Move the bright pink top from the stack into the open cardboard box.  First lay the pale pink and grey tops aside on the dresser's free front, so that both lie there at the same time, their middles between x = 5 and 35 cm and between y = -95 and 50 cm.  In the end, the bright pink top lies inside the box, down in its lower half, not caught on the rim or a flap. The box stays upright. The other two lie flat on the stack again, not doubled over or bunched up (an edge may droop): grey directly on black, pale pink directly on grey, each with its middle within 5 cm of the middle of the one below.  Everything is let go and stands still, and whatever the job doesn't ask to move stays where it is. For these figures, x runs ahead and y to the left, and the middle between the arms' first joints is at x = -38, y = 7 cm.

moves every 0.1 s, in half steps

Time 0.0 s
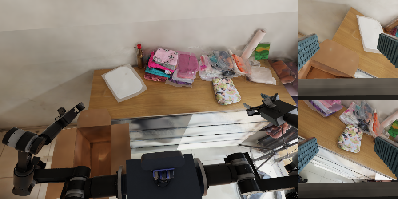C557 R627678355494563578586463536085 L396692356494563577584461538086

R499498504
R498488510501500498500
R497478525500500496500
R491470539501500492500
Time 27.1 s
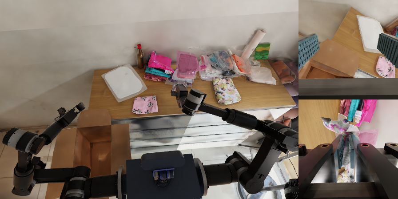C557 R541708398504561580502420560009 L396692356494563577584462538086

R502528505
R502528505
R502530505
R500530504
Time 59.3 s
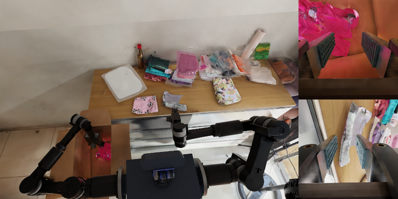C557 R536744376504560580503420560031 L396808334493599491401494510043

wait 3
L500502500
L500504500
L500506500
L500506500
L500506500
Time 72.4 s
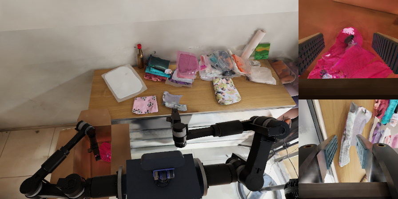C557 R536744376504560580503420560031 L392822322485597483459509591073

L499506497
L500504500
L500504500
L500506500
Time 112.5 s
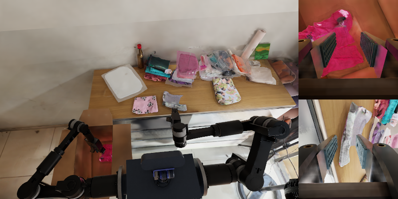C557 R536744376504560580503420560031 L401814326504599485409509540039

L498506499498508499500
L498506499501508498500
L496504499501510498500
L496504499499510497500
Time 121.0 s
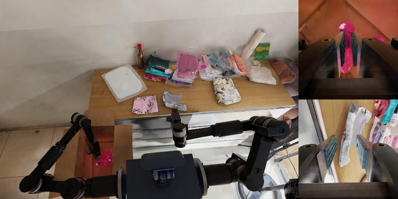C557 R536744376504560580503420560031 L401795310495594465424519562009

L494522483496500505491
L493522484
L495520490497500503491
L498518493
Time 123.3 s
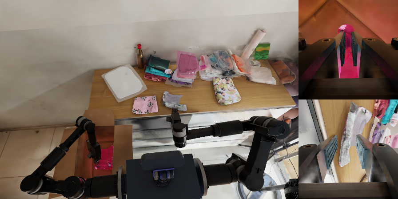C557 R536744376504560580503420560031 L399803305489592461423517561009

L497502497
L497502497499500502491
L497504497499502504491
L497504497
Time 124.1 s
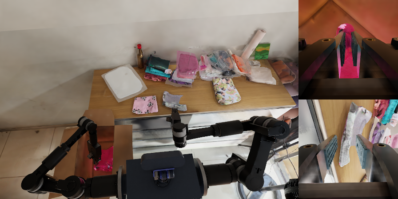C557 R536744376504560580503420560031 L398804304486591460422515561009

L497504497499500502491
L497504497
L496502499499500502491
L498502499
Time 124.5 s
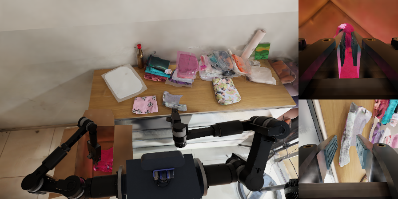C557 R536744376504560580503420560031 L397805303485590460422514562009

L499504497
L499504497
L499504497499502502491
L499504497
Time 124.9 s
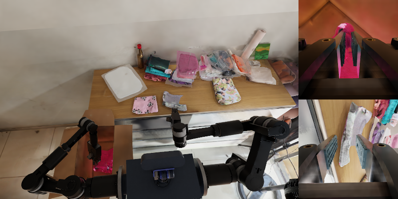C557 R536744376504560580503420560031 L397805303484590460423514562009

L500504496
L500504496
L499504497
L499504497
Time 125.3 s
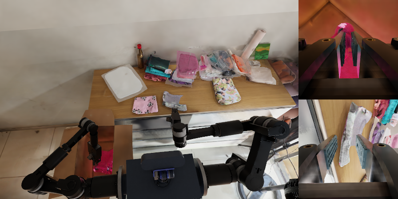C557 R536744376504560580503420560031 L397806302483590460423514562009

L499504497499500502491
L499504497
L499506497
L499506497
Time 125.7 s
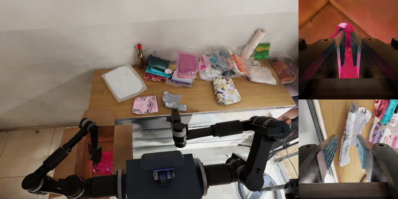C557 R536744376504560580503420560031 L396807302483590459423513562009

L499504497
L499504497499500502491
L499504497
L500504496
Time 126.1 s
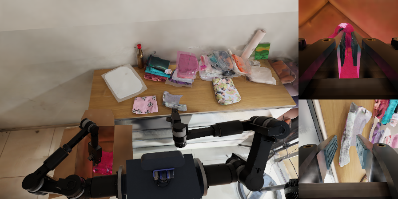C557 R536744376504560580503420560031 L396808301482589459423513562009

L500504496
L501504498
L499504497
L499504497499500502491
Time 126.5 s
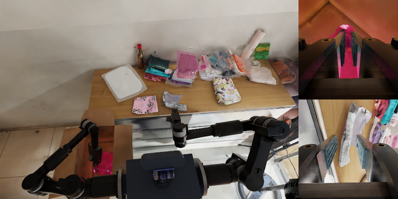C557 R536744376504560580503420560031 L396809301482589459423513562009

L499504497
L499504497
L499504497
L499504497
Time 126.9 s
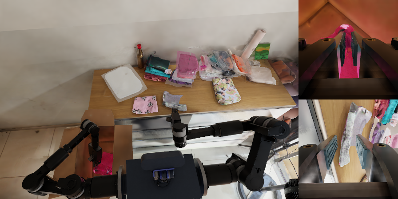C557 R536744376504560580503420560031 L396809300481589459423512562009

L499504497497500501491
L499504497
L501504498
L499506497
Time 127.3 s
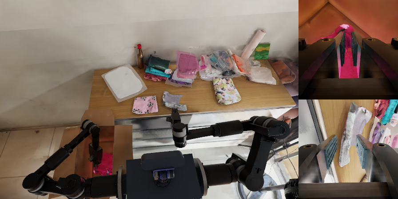C557 R536744376504560580503420560031 L396810300481589458423513562009

L499504497
L499504497
hold
L499504497
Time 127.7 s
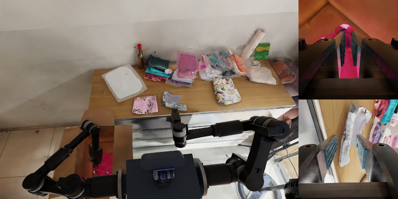C557 R536744376504560580503420560031 L396811299481589458422513562009

L501504498
L501504496499500502491
L499504497
L499504497
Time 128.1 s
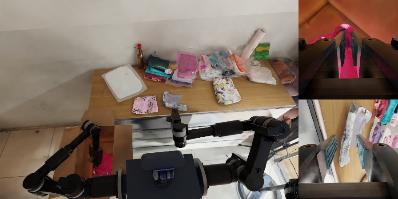C557 R536744376504560580503420560031 L396812299480588458422512562009

L501504498
L501504498
L499504497
L500504496
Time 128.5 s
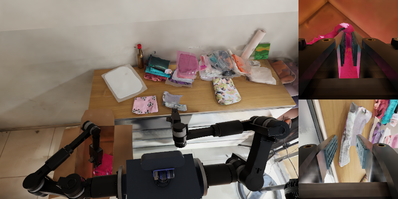C557 R536744376504560580503420560031 L396813298480588458422512562009

L501504496
L501506498
L499506497
L499504497
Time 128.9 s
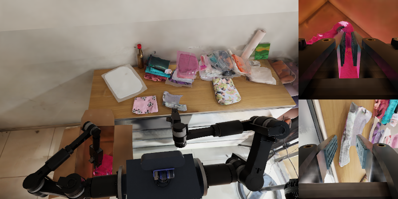C557 R536744376504560580503420560031 L396814298480588458422512562009

L499504497
L501504498
L501504498
L499504497
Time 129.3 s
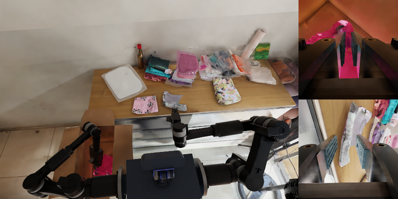C557 R536744376504560580503420560031 L396815297480588458422512562009

L500504496
L501504496
L501504498
L499506497497500501491
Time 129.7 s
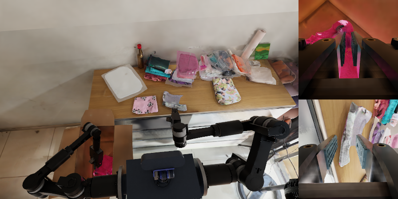C557 R536744376504560580503420560031 L396815297480588458422511562009

L499506497
L501504498
L501504498
L500504496
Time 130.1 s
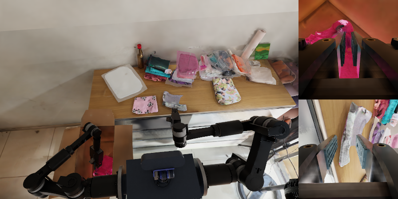C557 R536744376504560580503420560031 L396816297479588457422511561009

L500504496
L501504498
L501504498
L501504498
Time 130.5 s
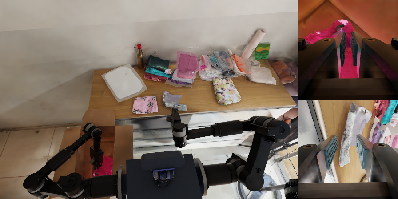C557 R536744376504560580503420560031 L396817296479588457422512561009

L499504497
L500506496
L501506496
L501504498
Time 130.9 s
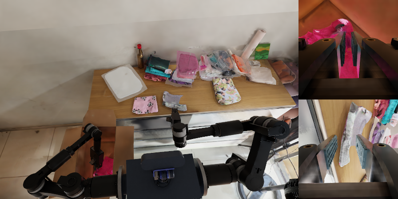C557 R536744376504560580503420560031 L396818296479588457422512561009

L499504497
hold
L500500500
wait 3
L500500500500500500517
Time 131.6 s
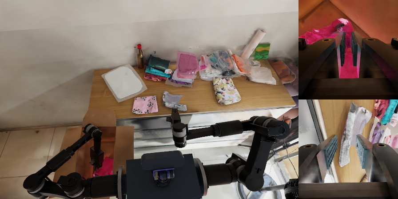C557 R536744376504560580503420560031 L396819295479588457422512561009

L500500500500500500517
L500500500500500500516
L500500500500498500506
hold
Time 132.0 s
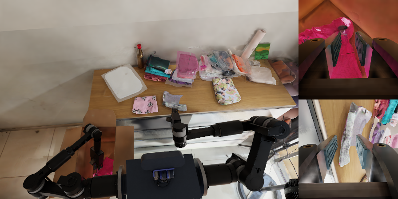C557 R536744376504560580503420560031 L396819295479588457422512562023

hold
hold
hold
hold
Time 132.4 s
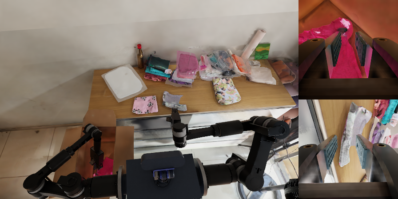C557 R536744376504560580503420560031 L396819295480588457422512562023

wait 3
L507468533501514496500
L513434565506528491500
L509450559506524496500
L501478537503516503500
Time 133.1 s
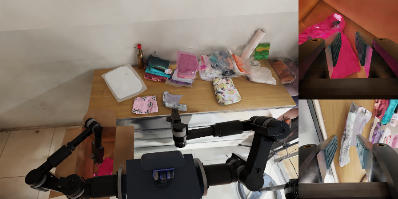C557 R536744376504560580503420560031 L398810305477590462432513572023

L498488527502516505500
L498490527504516506500
L498492521502512505500
L496496522502512505500
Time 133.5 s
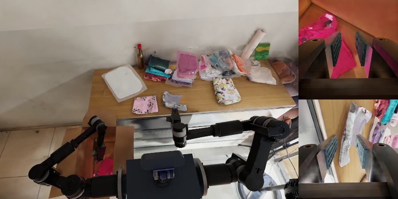C557 R536744376504560580503420560031 L397808310469589466439509579023

L494496526502514507500
L493496528503516508500
L495498530503518508500
L496498520502510505500
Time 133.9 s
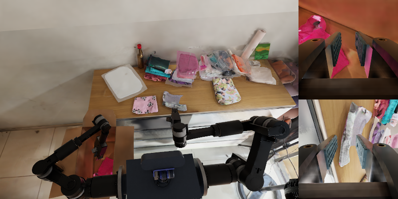C557 R536744376504560580503420560031 L396808315461588472448504585023

L493498517502512505500
L487498521503518508500
L486498525503520510500
L490498520503514508500
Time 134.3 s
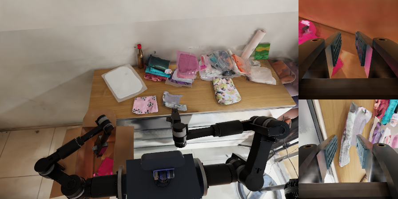C557 R536744376504560580503420560031 L393807320454586479458500591023

L487500510501506503500
L483500504
L482500502
L482500502
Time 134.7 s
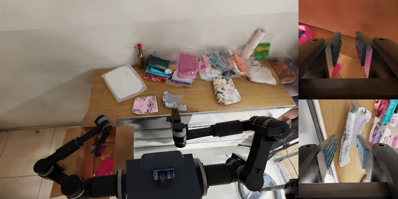C557 R536744376504560580503420560031 L390807321453586480460500592023

L484500502
L486500503
L487498501
L488500502
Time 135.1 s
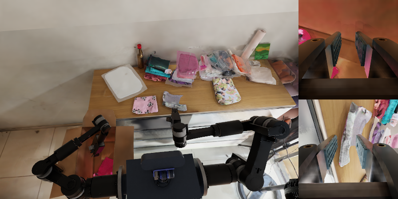C557 R536744376504560580503420560031 L388807321453586479460500592023

L490500503
L491500501
L491500501
L491500501
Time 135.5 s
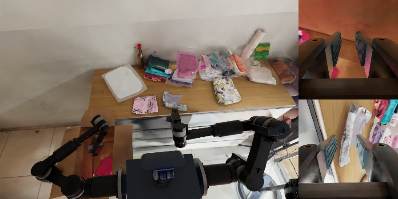C557 R536744376504560580503420560031 L386807321453586479460500592023

L493500502
L493498502
L493498502
L496500500
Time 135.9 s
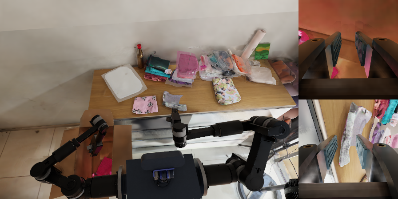C557 R536744376504560580503420560031 L384807322453586479460500592023

L496500500
L495500502
L495500502
L494500500
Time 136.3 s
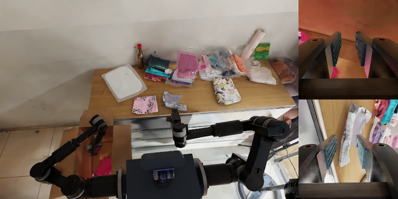C557 R536744376504560580503420560031 L384807322453586479460500592023

L494500500
L495500502
L495500502
L496500500
